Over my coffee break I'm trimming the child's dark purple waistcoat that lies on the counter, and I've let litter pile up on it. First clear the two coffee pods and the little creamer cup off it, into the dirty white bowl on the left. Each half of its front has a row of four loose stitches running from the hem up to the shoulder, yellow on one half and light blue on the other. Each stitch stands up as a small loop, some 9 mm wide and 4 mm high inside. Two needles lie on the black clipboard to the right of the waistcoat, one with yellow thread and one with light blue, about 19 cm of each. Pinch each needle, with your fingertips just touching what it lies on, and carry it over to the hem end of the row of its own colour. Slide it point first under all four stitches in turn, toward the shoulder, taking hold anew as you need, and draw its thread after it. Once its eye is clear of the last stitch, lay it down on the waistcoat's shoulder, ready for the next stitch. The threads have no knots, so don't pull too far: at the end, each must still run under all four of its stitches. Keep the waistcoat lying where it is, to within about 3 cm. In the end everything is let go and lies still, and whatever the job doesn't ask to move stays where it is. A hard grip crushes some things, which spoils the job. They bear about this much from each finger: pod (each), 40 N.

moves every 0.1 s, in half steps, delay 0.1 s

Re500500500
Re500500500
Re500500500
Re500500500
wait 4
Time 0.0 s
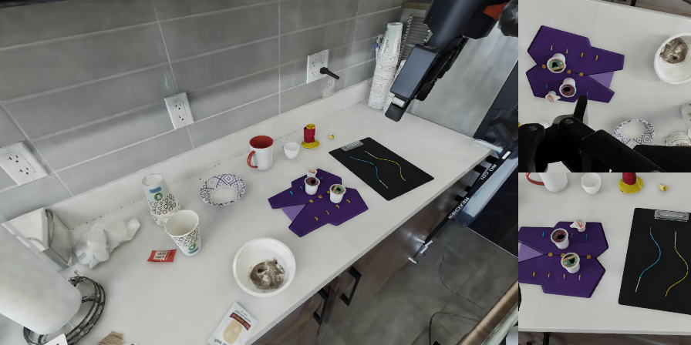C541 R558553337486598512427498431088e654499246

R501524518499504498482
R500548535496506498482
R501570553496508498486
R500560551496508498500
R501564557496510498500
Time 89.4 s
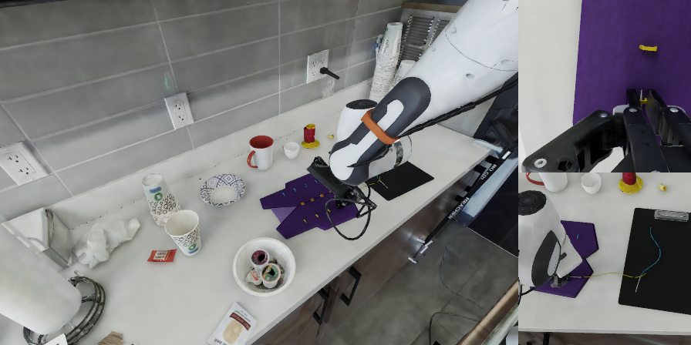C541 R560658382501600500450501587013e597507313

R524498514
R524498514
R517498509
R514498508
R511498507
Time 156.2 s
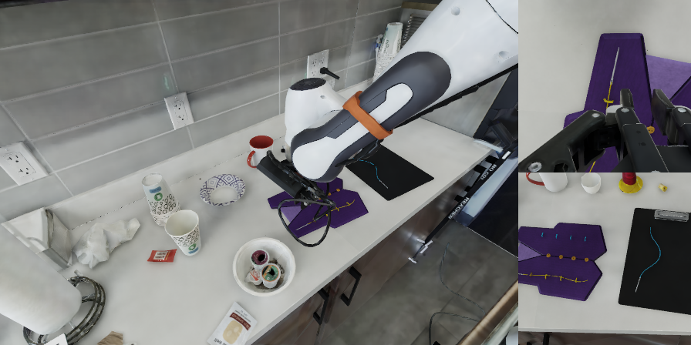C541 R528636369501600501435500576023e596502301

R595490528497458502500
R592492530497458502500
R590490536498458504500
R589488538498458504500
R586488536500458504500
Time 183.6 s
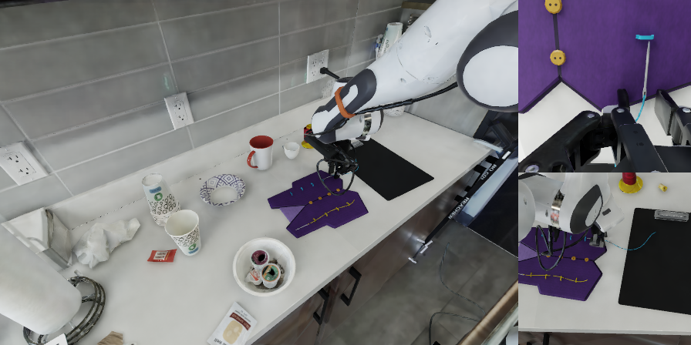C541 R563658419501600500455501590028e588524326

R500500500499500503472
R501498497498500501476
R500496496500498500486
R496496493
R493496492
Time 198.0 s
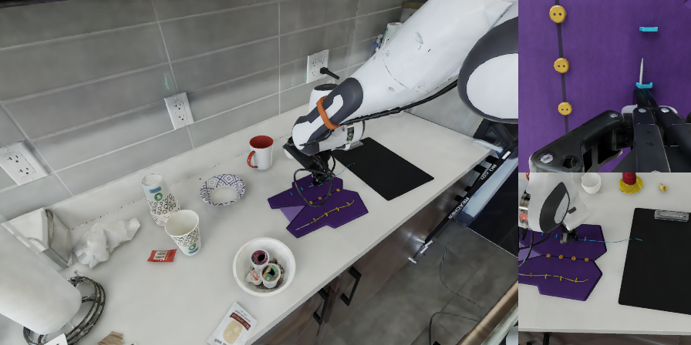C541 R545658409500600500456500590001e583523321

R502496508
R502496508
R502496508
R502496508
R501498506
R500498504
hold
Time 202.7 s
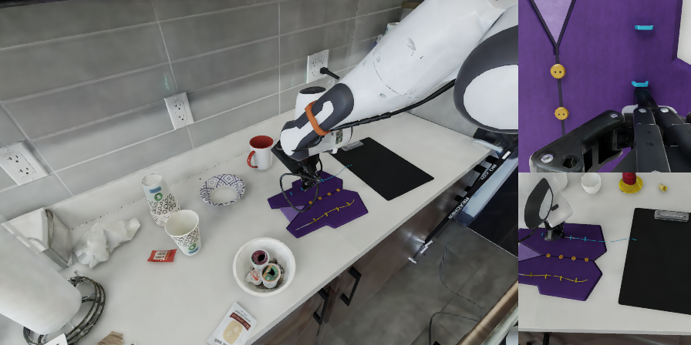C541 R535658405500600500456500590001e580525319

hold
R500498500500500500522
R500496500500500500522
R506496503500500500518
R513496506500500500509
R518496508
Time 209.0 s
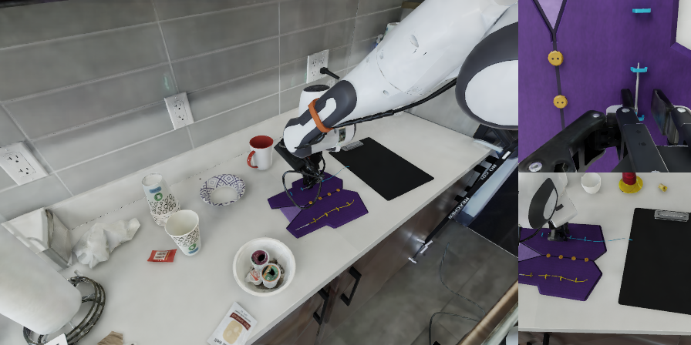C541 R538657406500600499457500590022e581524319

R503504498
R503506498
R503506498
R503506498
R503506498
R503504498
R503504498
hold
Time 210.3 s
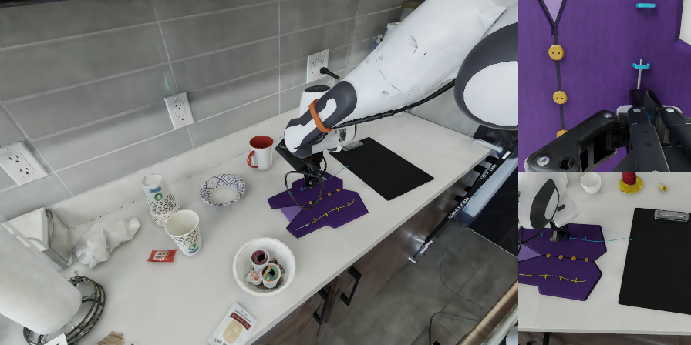C541 R538658406500600499455501589001e581524320

R495496496
R489496493
R489496493
R483498491
R480498489
R480498489
R483498491
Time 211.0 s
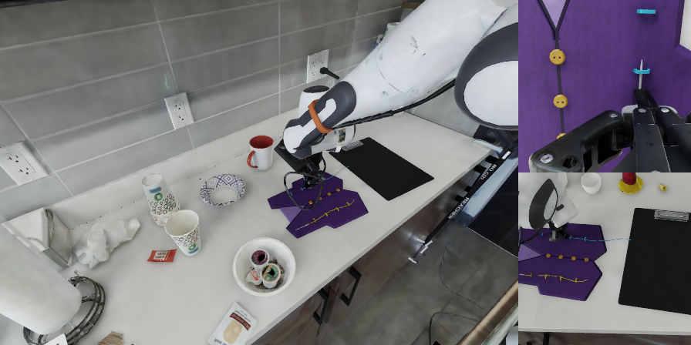C541 R537658406500600499454501589001e581524319

R486498492
R490498494
R490498494
R491498496
R495498499
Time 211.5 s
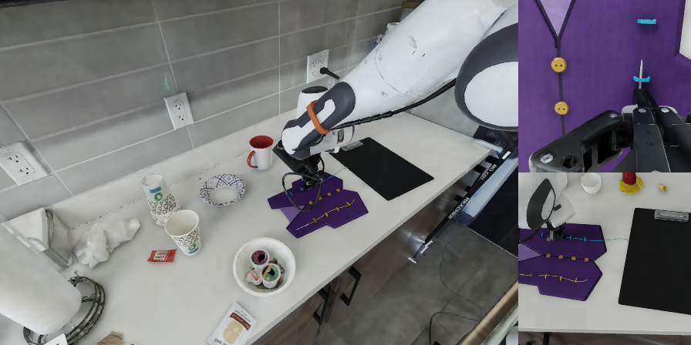C541 R536658405500600499454501589001e580524319

hold
R502498503
R503498505
R503498505
R503498505
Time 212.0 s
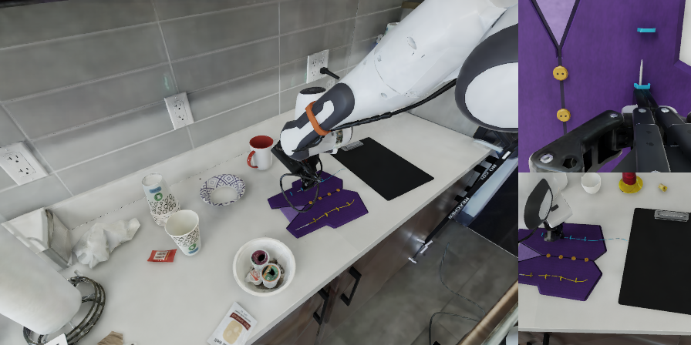C541 R535658404500600499455501589001e580524319

R503498505
R505498504
R504500502
hold
hold
hold
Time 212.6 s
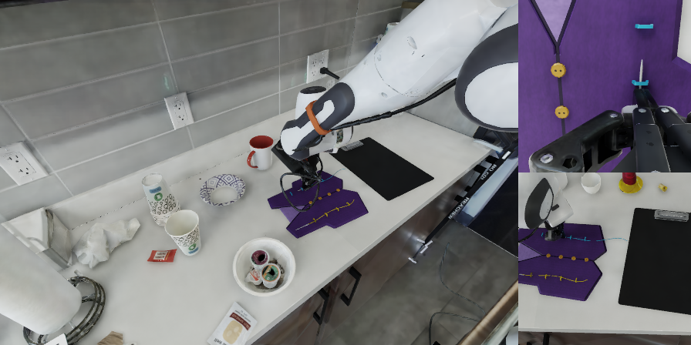C541 R535658405500600499455500589001e580524319

R500500500500500500527
R500498500500500500527
R500498500500500500524
R499496498500500500515
R489496493500500500505
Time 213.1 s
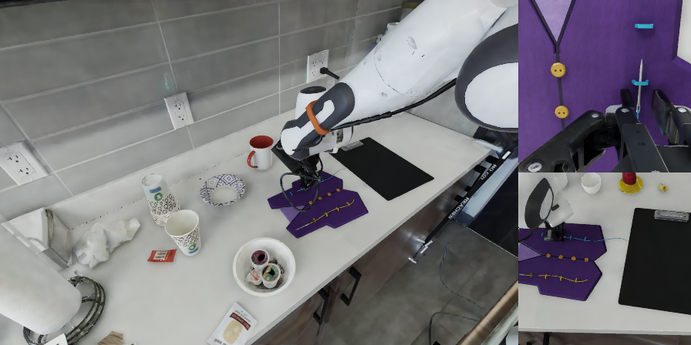C541 R535658405500600499455500589025e580524319

R480496489
R473496486
R476498486
R476500486
R479502487
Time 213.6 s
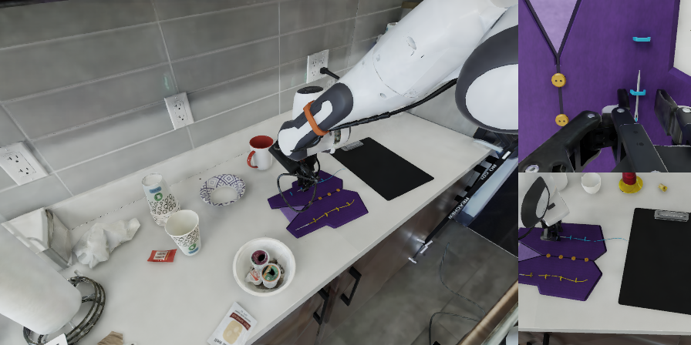C541 R532657403500600500455500589028e579524318

R480502489
R477504488
R481506490
R483510491
R487510494
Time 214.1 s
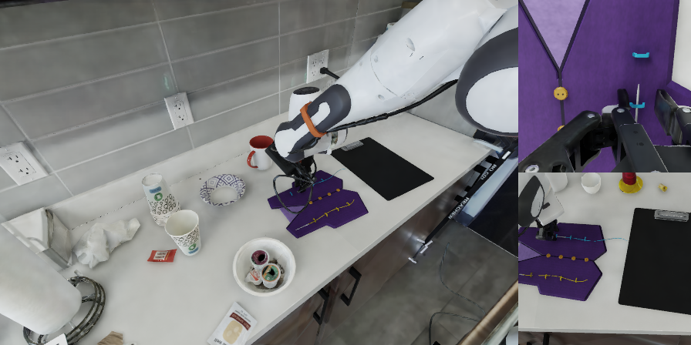C541 R530657402500600500455500589028e579525317

R491508496
R491506496
R491504496
R491504496
R493504495
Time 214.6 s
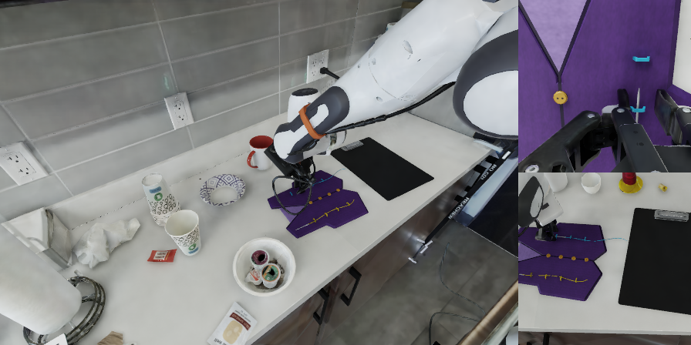C541 R530658402500600500455500589028e578525317

R494504497
R497502499
hold
hold
hold
R500500500500500500472
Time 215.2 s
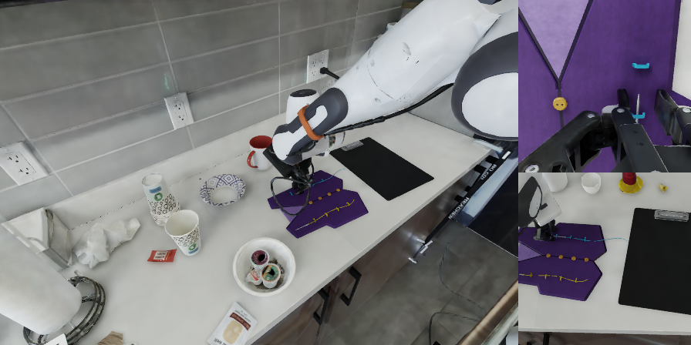C541 R529658402500600500455500589028e578526317

R500500500500500500472
R499498498500500500476
R501496497500500500486
R495498496
R491498492
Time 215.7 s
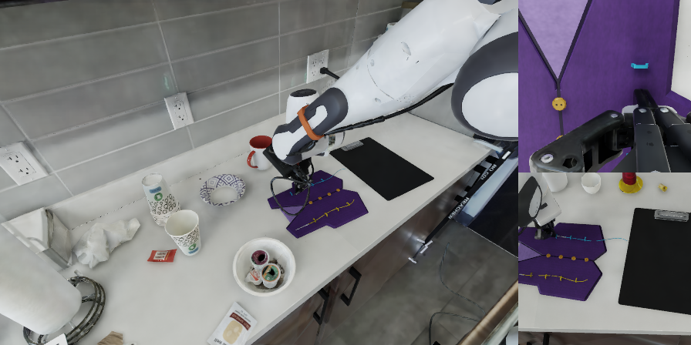C541 R529658402500600500455500589001e578526317

R489498493
R485498490
R483500491
R486500492
R490500494
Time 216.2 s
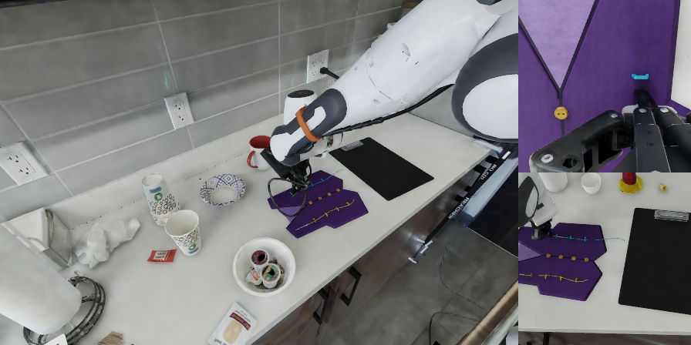C541 R526658400500600500455500590001e577526317

R494500497
hold
hold
hold
R500498500500498500522
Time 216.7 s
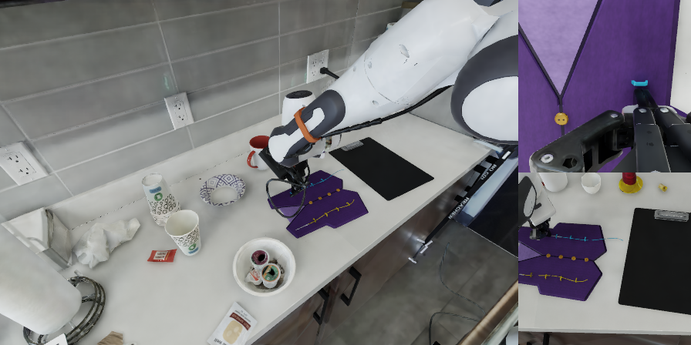C541 R525658400500600500455500590001e577526316

R500496500500498500522
R506496503500498500518
R512496505500500500509
R517496506
R523494508
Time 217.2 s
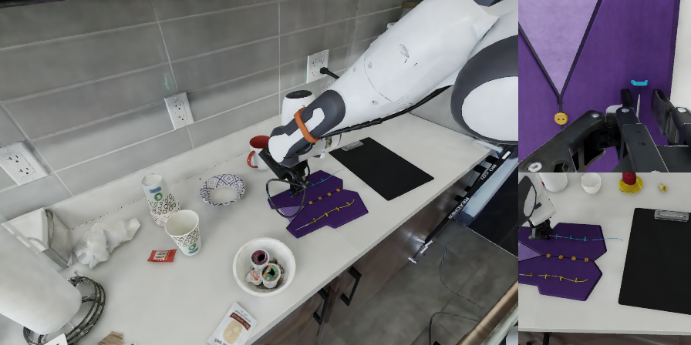C541 R526658400500600500455500589023e577526316

R526494508
R522496506
R517496502
R513498499
R512502497
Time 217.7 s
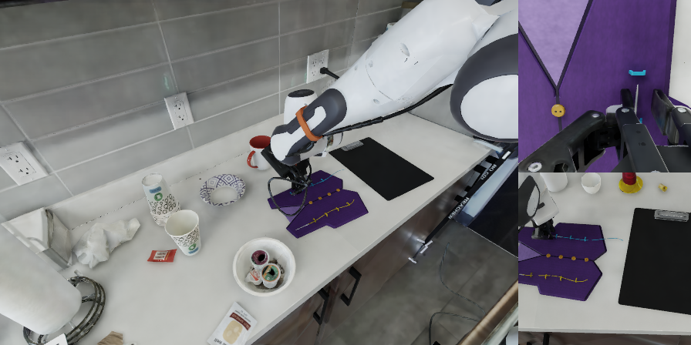C541 R527658401500600500456500590023e578526317

R512502497
R512500497
R512500497
R512500497
R512500497
R512500497
R512500497
R511500498
R508500498
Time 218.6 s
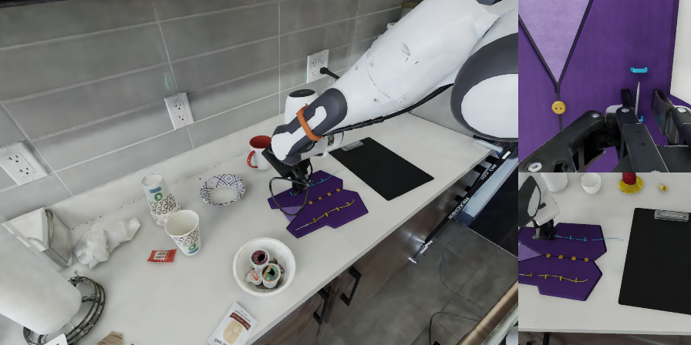C541 R528658401500600500455501589023e578526317

R505500497
hold
hold
hold
hold
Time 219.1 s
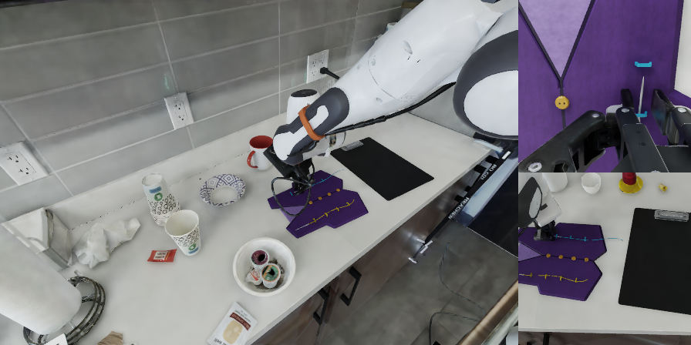C541 R529658401500600500455500589023e578525317

R496500498
R495500499
R495500499
R495500499
R495500499
R495500499500500500478
R495500499500500500478
R496498498500500500482
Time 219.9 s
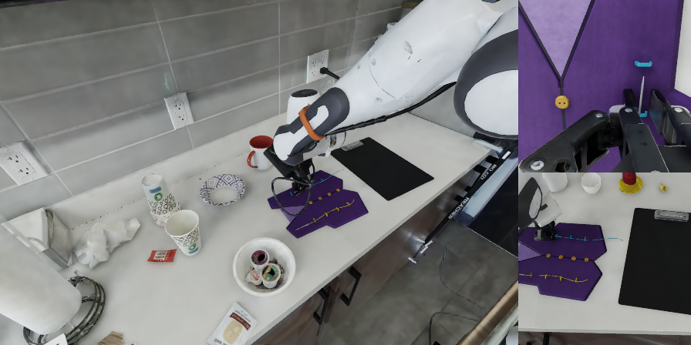C541 R529658401500600500455500589008e578525317

R497496499500502500492
R493496500
R487496498500500500500
R487496498
R485498497
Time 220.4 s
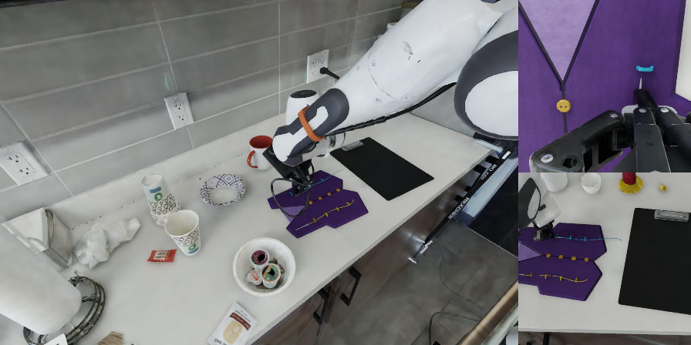C541 R528658400500600500454500589001e578525317

R483498498
R485498502
R489498504
R491498505
R492498507
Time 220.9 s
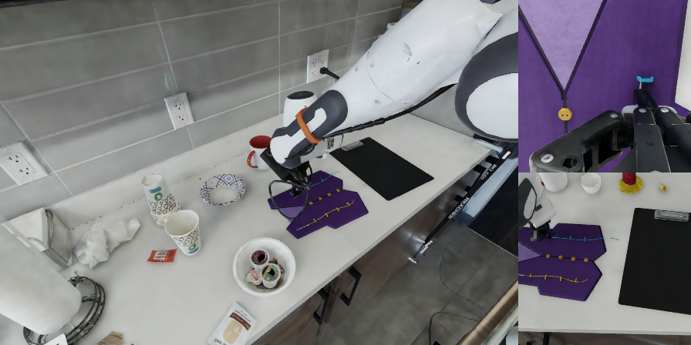C541 R527658399500600500453500588001e577525316

R493498508
R493498508
R493498508
R493498508
R495498507
R496500505
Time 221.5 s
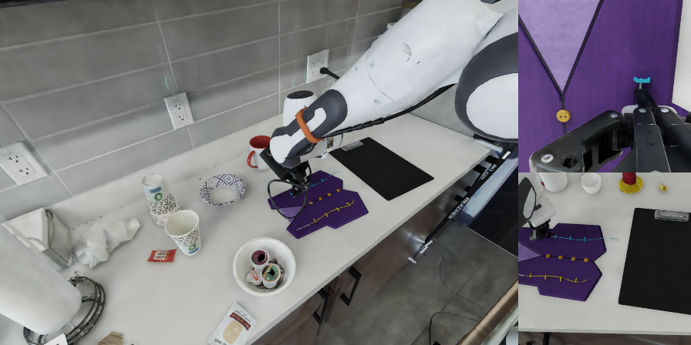C541 R526657399500600500455500589001e577525316

R499502503
R502502503
R502502503
hold
hold
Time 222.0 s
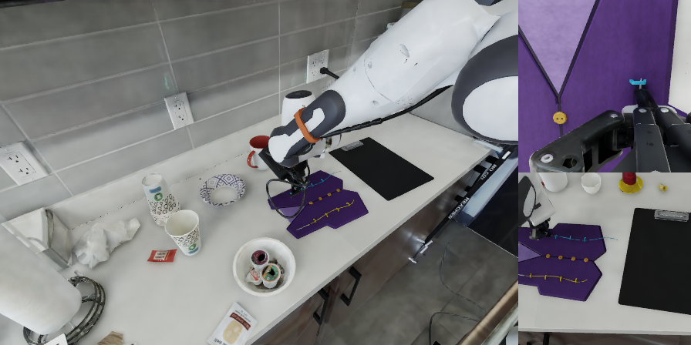C541 R525658400500600500455500589001e577526316

hold
hold
hold
R501498497500498500522
R502496499500498500522
R507496500500498500518
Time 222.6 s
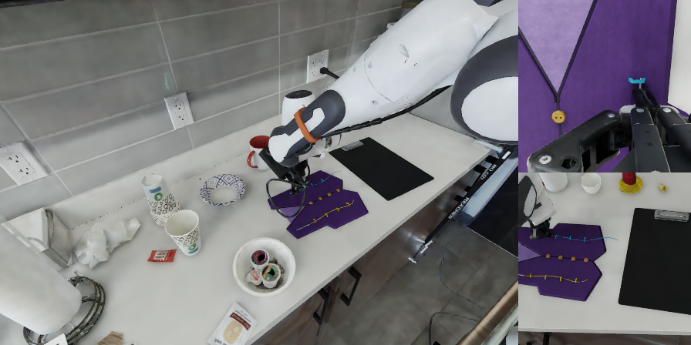C541 R526658400500600500455500589013e577526316

R513496502500500500508
R518494503
R523494503
R519496501
R514496496
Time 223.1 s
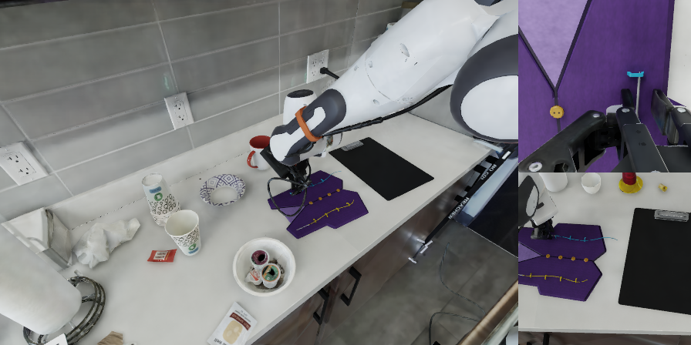C541 R527658401500600500456500590022e577526317

R510498494
R509500492
R509500492
R509500492
R509500492
R509500492
R509500492
R509500492
R508500493
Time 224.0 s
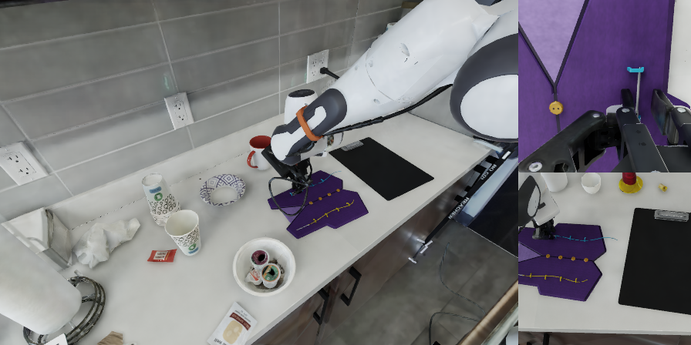C541 R528658401500600500455500590022e578526317

R506500494
R504500495
hold
hold
hold
